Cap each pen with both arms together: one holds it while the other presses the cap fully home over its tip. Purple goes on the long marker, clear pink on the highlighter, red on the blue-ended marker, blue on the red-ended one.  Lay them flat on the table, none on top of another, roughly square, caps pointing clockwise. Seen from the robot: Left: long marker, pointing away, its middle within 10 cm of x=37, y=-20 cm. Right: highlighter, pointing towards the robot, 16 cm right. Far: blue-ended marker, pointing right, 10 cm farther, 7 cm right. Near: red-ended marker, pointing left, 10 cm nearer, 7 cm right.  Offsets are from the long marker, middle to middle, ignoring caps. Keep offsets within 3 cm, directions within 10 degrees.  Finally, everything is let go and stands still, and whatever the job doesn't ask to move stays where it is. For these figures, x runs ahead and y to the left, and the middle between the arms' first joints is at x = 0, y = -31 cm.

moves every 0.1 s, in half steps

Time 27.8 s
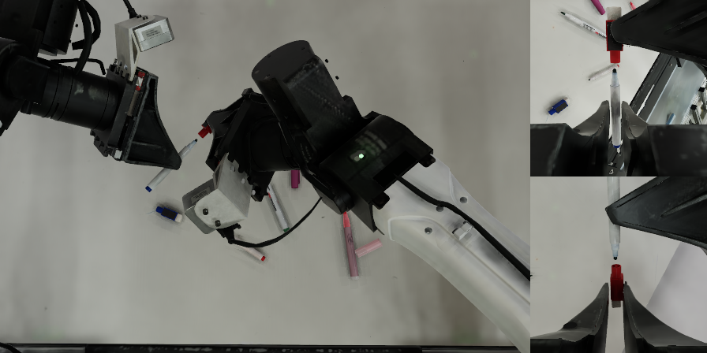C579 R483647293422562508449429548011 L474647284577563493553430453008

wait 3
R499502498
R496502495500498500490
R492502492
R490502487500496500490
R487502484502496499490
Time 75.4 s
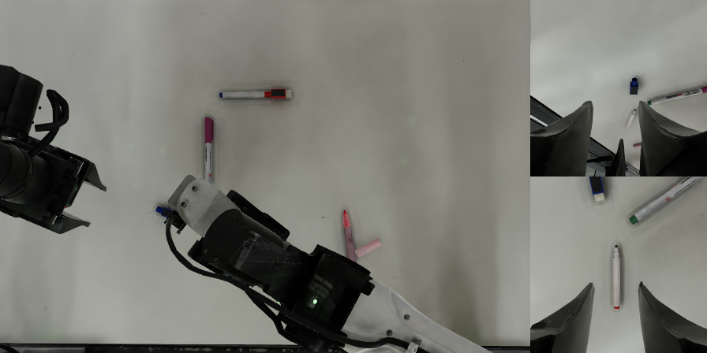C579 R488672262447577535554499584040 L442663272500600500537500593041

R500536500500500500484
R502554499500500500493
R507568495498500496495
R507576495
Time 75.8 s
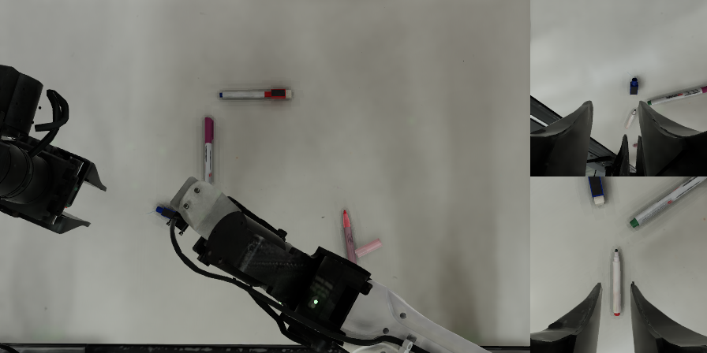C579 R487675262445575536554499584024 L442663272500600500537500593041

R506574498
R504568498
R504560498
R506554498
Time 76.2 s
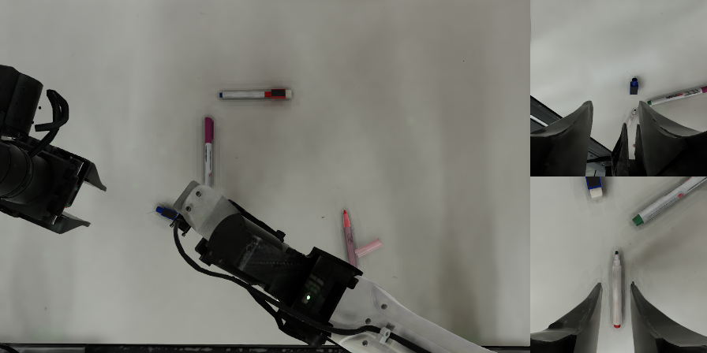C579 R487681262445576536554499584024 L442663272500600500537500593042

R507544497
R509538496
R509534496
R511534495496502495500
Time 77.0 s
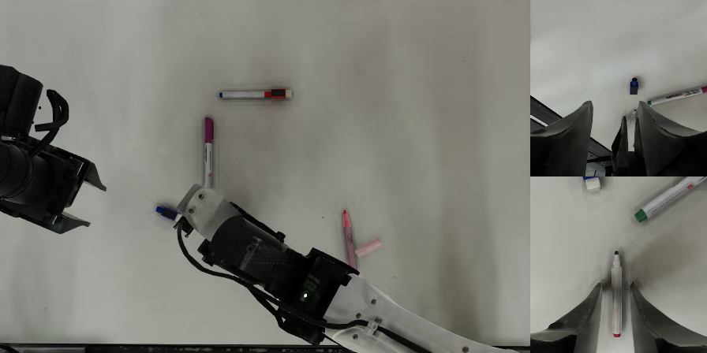C579 R488686262446576535554499584024 L442663272500600500537500593042

R500500500500500500500
hold
hold
hold
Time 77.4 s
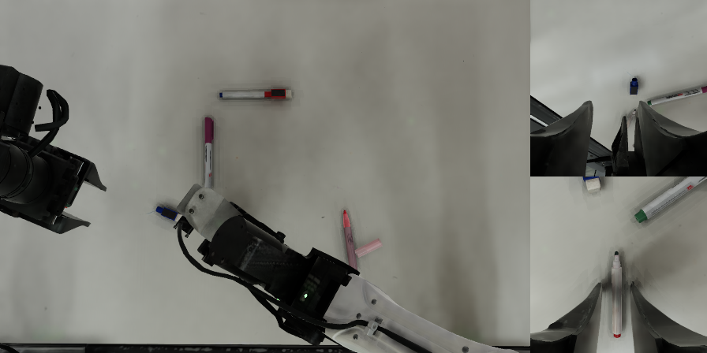C579 R488686262445576536554499584024 L442663272500600500537500593042

R500500500500500500475 L526508500
R500500500500500500475 L553516501
R500500500500500500485 L598534501
R500500500500500500493 L631552500
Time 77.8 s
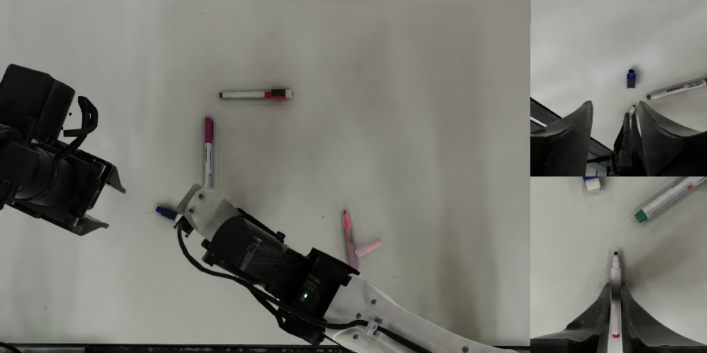C579 R488686262445576536554499584008 L451666272500600500540500591042

R500494500500500500493 L611558504500494500500
R500488500500500500492 L578554510502490499500
R502468499 L535534515504486498500
R502446499 L509524511502486499500
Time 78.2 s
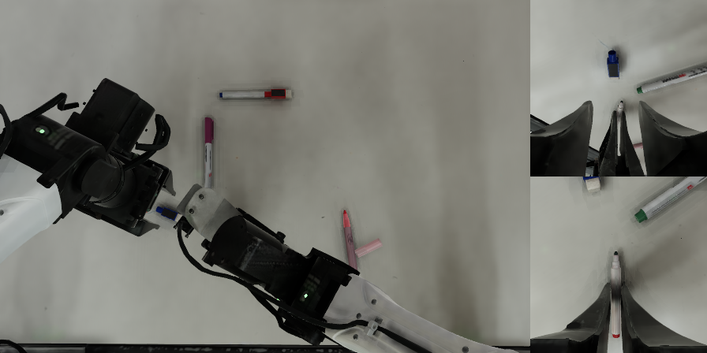C579 R488686262446576535554499584008 L464672273501600501540499592042

R507420512489500505492 L501518502498492501500
R508394529481498512493 L496516495496494502500
R515370559463496531492 L494516492494496502500
R533366582449494544492 L496516491494498502500
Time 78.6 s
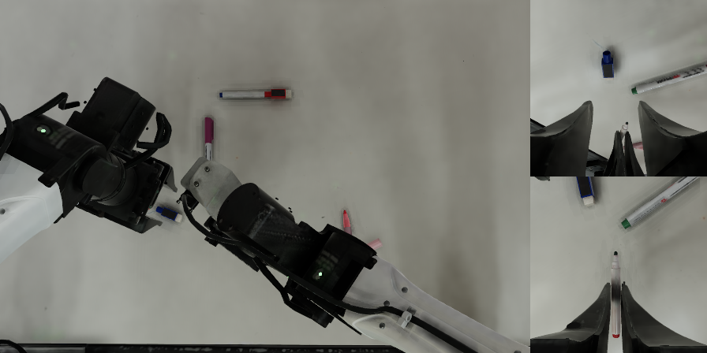C579 R490674268441576529555511582008 L464672273502600502538498592042

R528386571449490544492 L495516489494498502500
R511406545457484541492 L495514489
R485440506470480526492 L494512492
R469470485479478516492 L498506494
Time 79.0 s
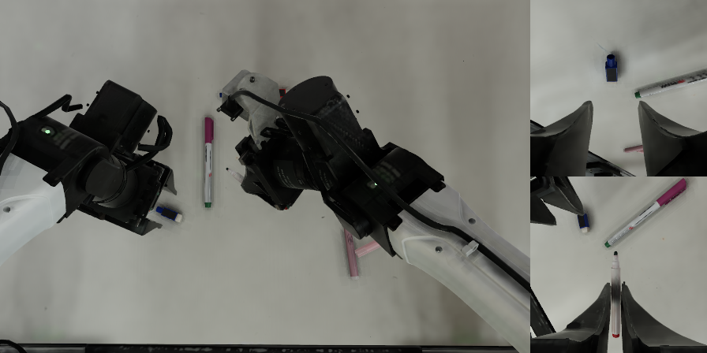C579 R492661280428568517552535578008 L464674273501600500538500593042

R478486485485486506492 L498502496
R487486490491490504492
R489480496497492503492
R490478498500494504492
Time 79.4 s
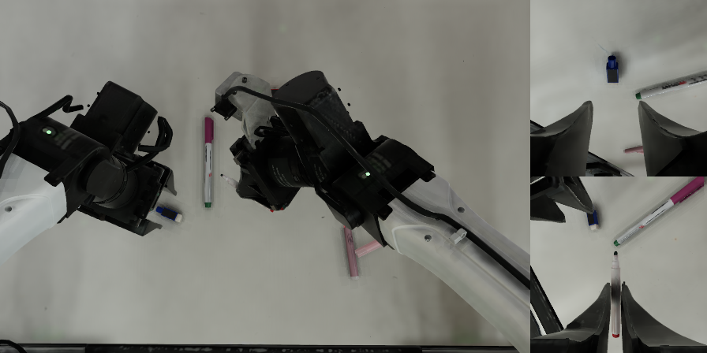C579 R491662279428568511549539578008 L464674272501600500537500593042

R491480500500494504492
R493480499500494504492
R493480499500494504492
R494482501500496504492
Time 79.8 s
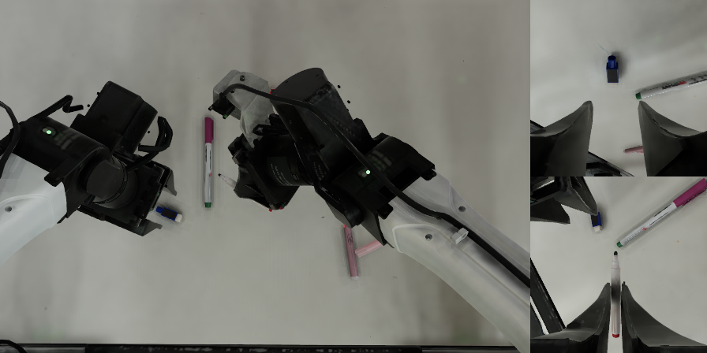C579 R490660279427567510548540578008 L464674272501600500537500593042

R497490499
hold
hold
hold
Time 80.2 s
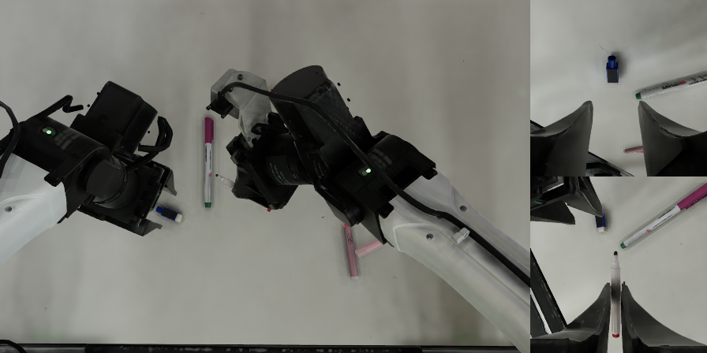C579 R490660278426566509546541579008 L464674272501600500537500593042

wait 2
L499508498500500500492
L500516496500500500492
L500530496502500499489
L502536499502500499495
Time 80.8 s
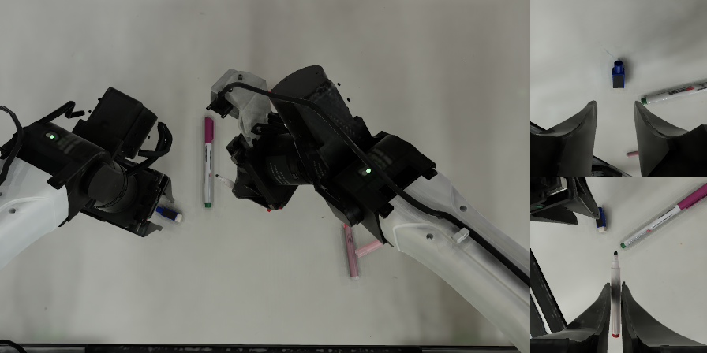C579 R490660278426566509546541579008 L463677271500600498537501593031

L504540505
L507540510
L507542510
L507540510
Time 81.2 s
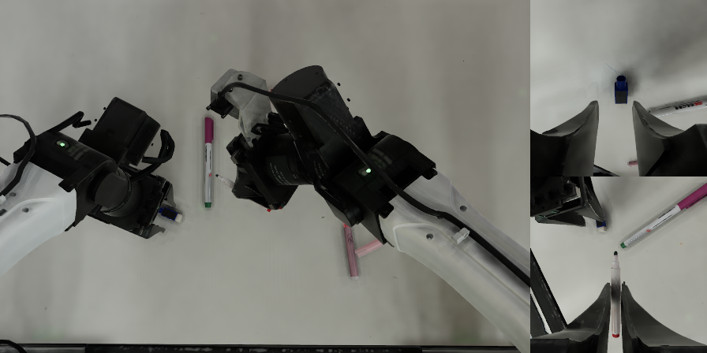C579 R490660278426566509546541579008 L463682270500600499537501593030

L507532510
L507524510
L507518510
L505516507
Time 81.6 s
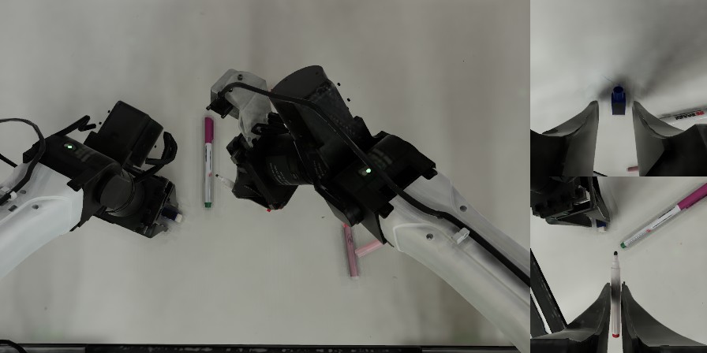C579 R490660278426566509546541579008 L463685271501600500537500593030

L504516505
L503516503
L502516504
L503514503
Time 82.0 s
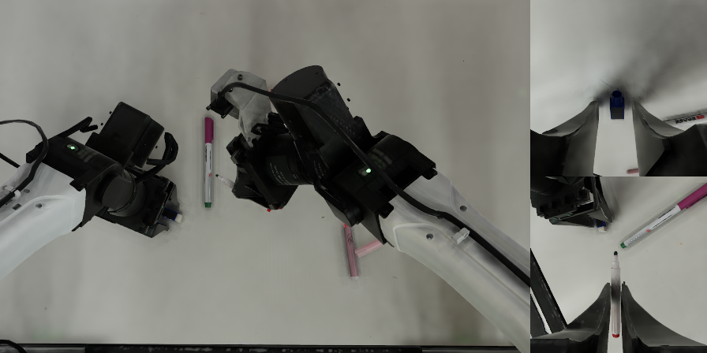C579 R490660278426566509546541579008 L463687271501600500537500593030

L503512501
L503510501
L501508502
L501508502
L503508501
L503506501
L500506500
L500506500
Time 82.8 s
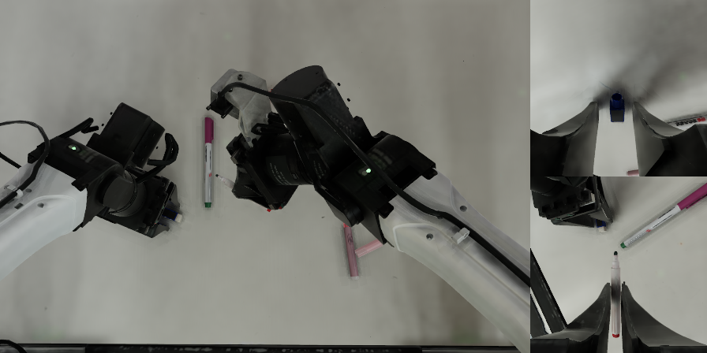C579 R490660278426566509546541579008 L463687271501600500537500593030

L502506499500500500471
L502506499500500500471
L500506500500500500482
L498506496499500503489
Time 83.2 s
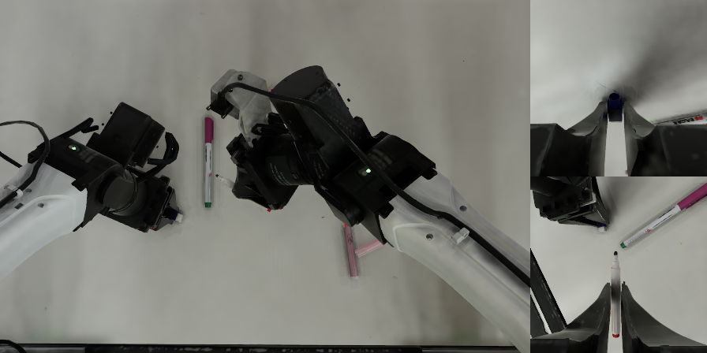C579 R490660278426566509546541579008 L464687272502600501537499593012

L498506496499500503489
L498506496499500503489
L498506496
L498506496
L498498496
L498490496
L498466496
L499444498
L497434497501504502490
L500428504506508499490
L500436504512520497490
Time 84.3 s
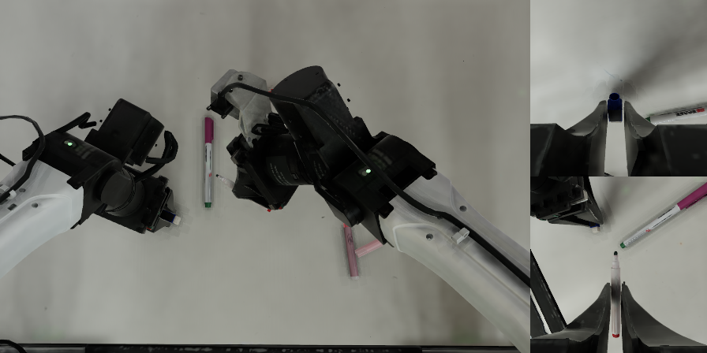C579 R490660278426567509546541579008 L463683271500600498537501593012

L497448503516532497490
L496454502522550499490
L494458501528566499490
L491458500536586502490
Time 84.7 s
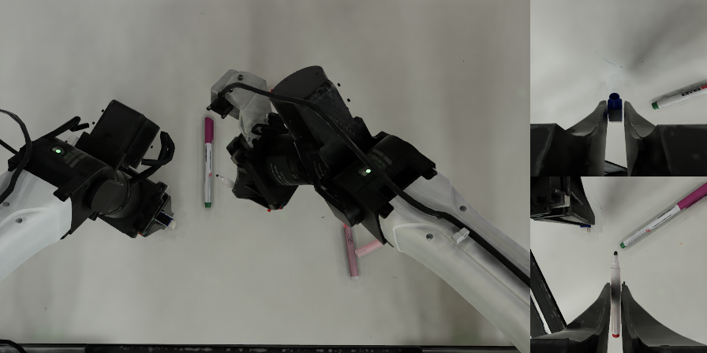C579 R490660278426567509546541579008 L463680269502600503555496584012

L489460500543600503490
L491458510552616508490
L496456515558626512490
L500454524563632519490
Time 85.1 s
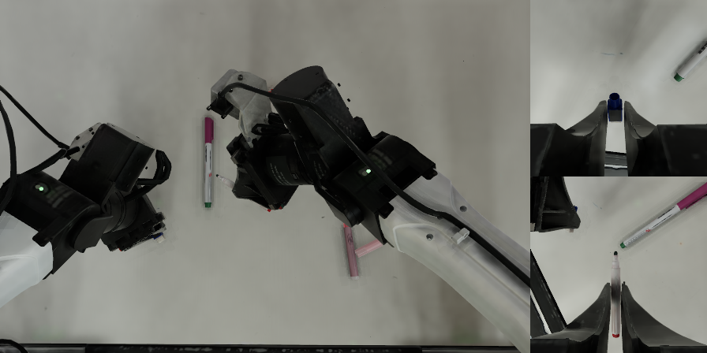C579 R490660278426567509546541579008 L461677266506598519588486545012

L500452530567636523490
L504452540569634529490
L506450545573632532490
L511448552577626536490
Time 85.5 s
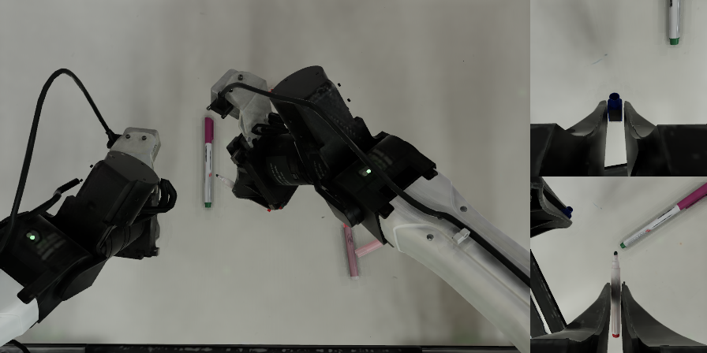C579 R490660278426566509546541579008 L461674265513592537598494481012

L516446556580624539490
L522440565584618544490
L528436571588612547490
L533432577591606550490
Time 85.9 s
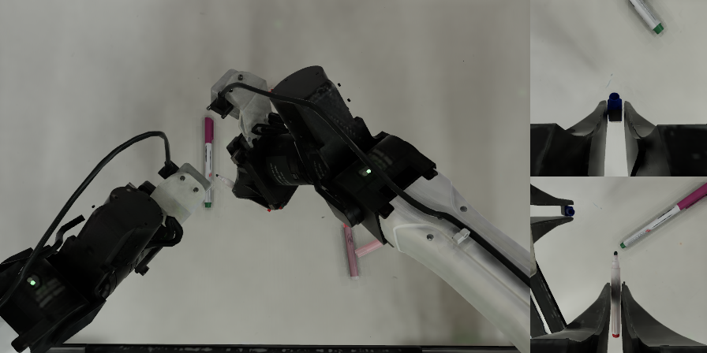C579 R490660278426566509546541579008 L462673269522582552570524433012

L537428580594602551490
L541422585595594553490
L547416589597588552490
L553412588595578548490
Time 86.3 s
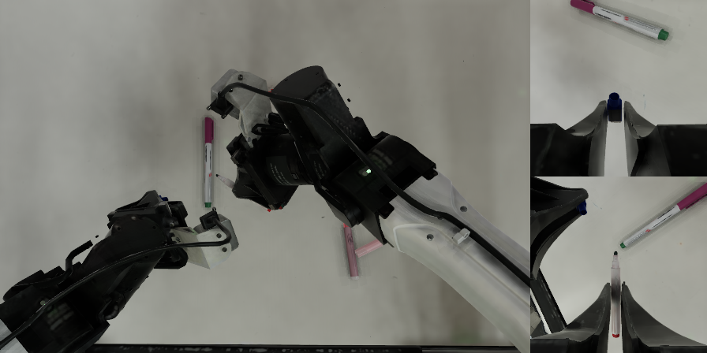C579 R490660278426566509546541579008 L464671276530569565523561424012

L554412585593570545490
L551418578585558540490
L548420571578550534490
L544418562567538523490
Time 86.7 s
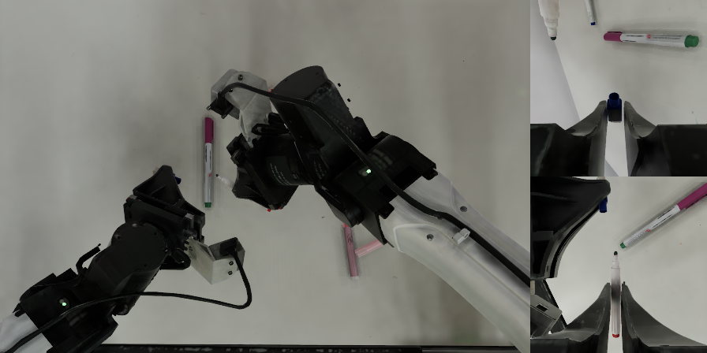C579 R490660278426566509546541579008 L469669283537557573486581444013

L539420555558528514490
L540426537546520506490
L541434524538514501490
L540442511527508497490
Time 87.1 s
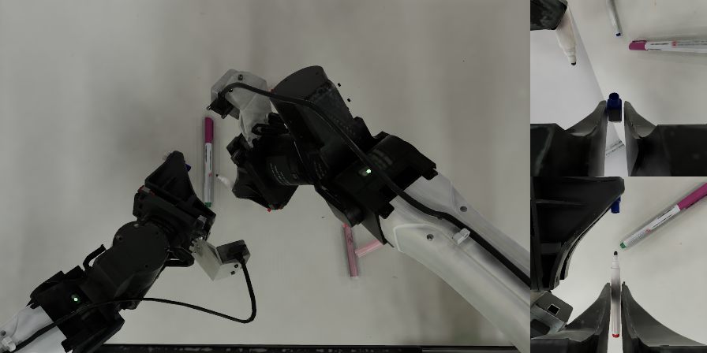C579 R490660278426566509546541579008 L473666287541549577474587458013

L539448505523504492490
L531452506518502492490
L525450513518500490490
L518450516517498488490
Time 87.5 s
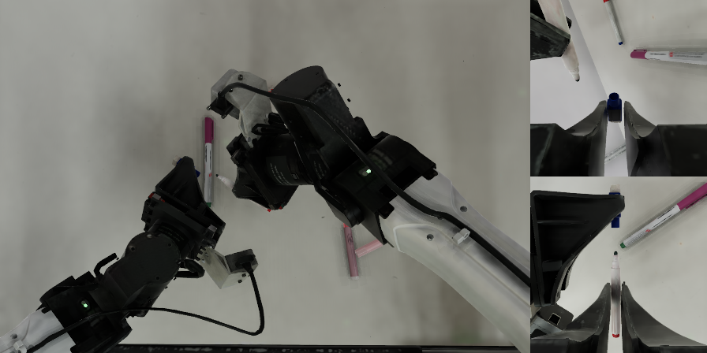C579 R490660278426566509546541579008 L476666285542549577471587460013

L516448517517498488490
L517448519517498488490
L517450519517498488490
L517450519515500489490
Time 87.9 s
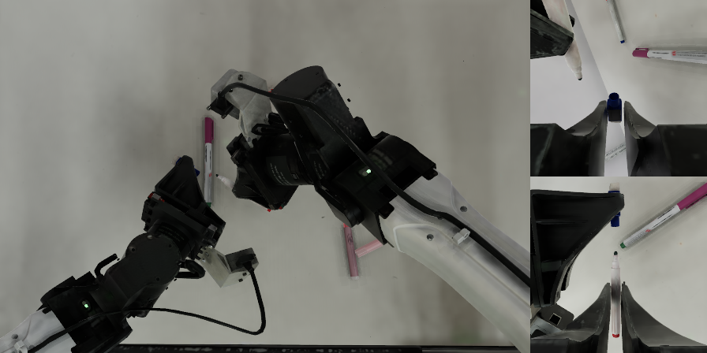C579 R490660278426566509546541579008 L476665285542547578472588462013

L518452516514500487490
L514460513511500491490
L510470509508500492490
L506482504
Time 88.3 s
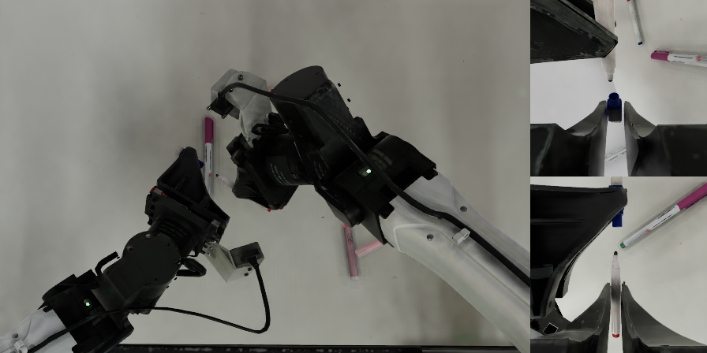C579 R490660278426566509546541579008 L478661287543542580475591466013

L503492501
L499496498
hold
hold
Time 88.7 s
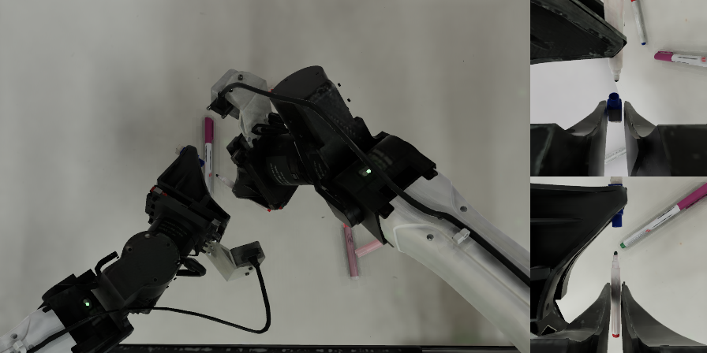C579 R490660278426566509546541579008 L478660287544541580476591467013

hold
L499504498
L499506498
L499506498
L502508495
L508510492497504503490
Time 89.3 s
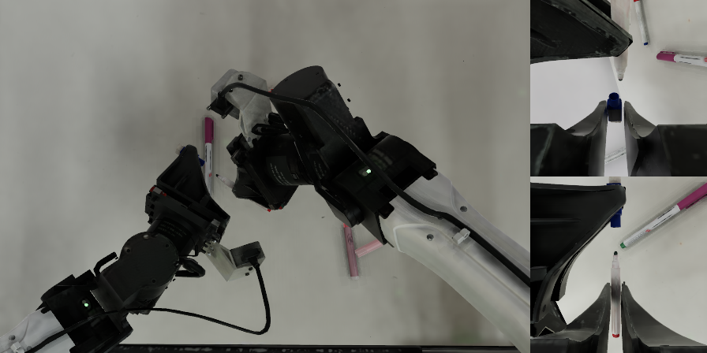C579 R490660278426566509546541579008 L478659287544540580476591467013

L514512487497506503490
L517516484498508505490
L515516485495508504490
L512518488496506506490
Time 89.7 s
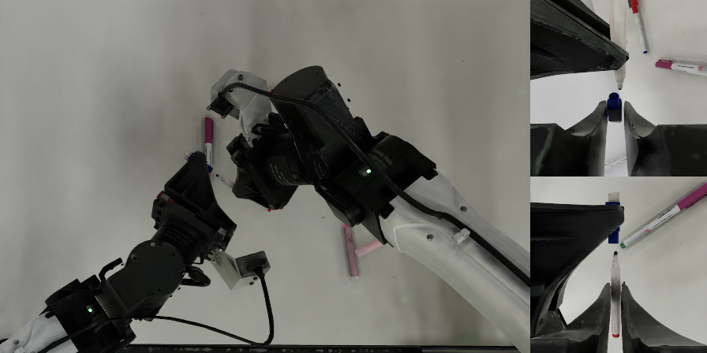C579 R490660278426566509546541579008 L481659285547540579475591468013

L506518493495502504490
L503518497495502504490
L501518497495500504490
L499518498496500506490
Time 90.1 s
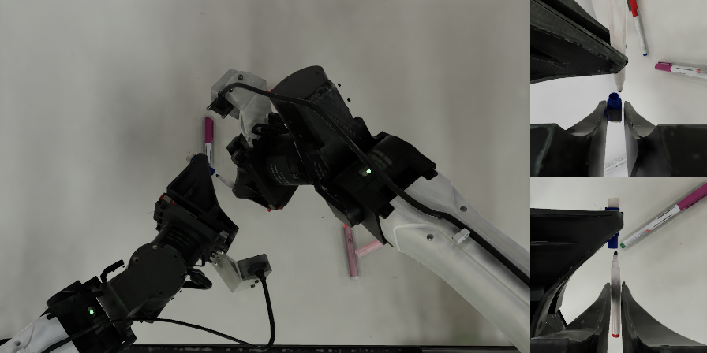C579 R490660278426566509546541579008 L482659284548540578475591468013

L499518498496500506490
L497518499496500506490
L498516501
L498512501
L498506501
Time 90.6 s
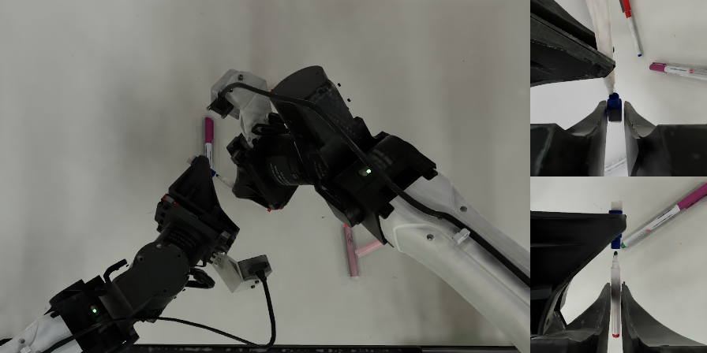C579 R490660278426566509546541579008 L481661284547543577473590467013

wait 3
L499498503
L497496503501498497490
L495494504
L498494505
L498492505
L500492504
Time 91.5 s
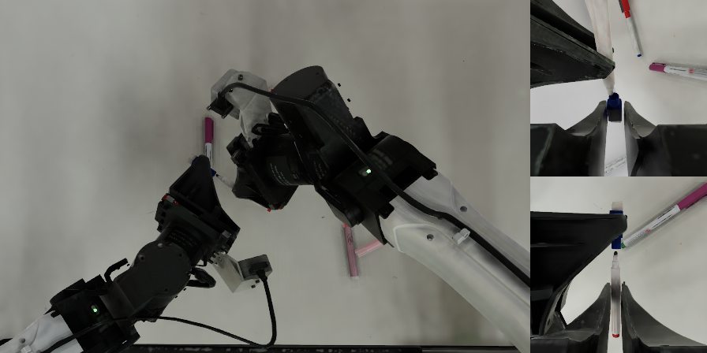C579 R490660278426566509546541579008 L482661284547543577472590467013

L499494503
L497496503
L496496502
L496496502
L496496502
L496496502
L498496501
L498496501
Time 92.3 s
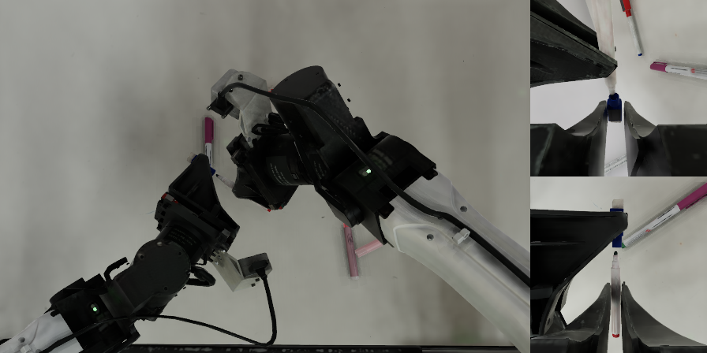C579 R490660278426566509546541579008 L481661285546543578473590467013

hold
hold
hold
hold
hold
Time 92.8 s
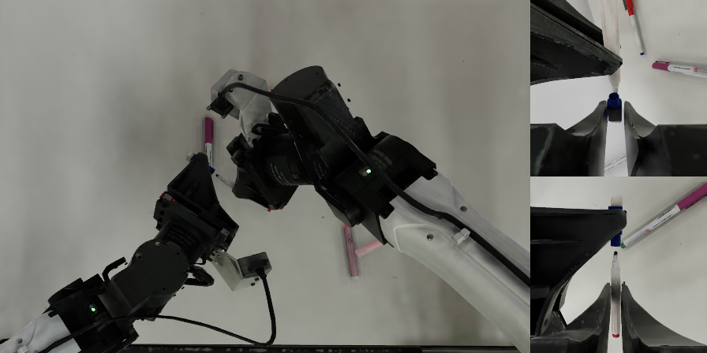C579 R490660278426566509546541579008 L481660285547542578473591467013

L503502497
L504500494502502499490
L508500492
L512500488502506499490
L518502486500504500490
L521502484499502498490
L525502483
L524502485
R486482519511500506493 L542500477497508493490
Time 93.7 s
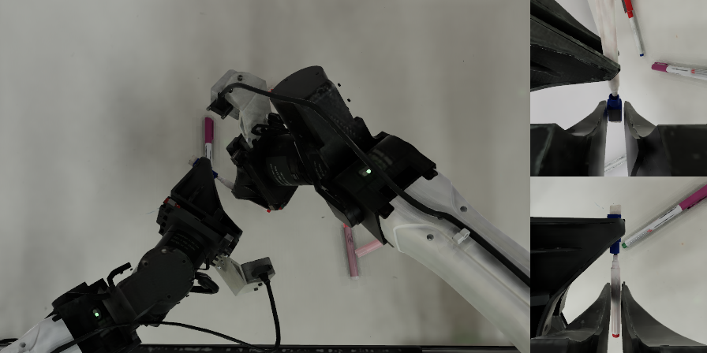C579 R490659278425566508546542579008 L482660283546542578472591468013

R472462536522500515492 L564498468495522489490
R458438553534500522493 L586496456493534483490
R445416570544502531492 L601492447491544480490
R434388585554502540492 L622488430487558475490
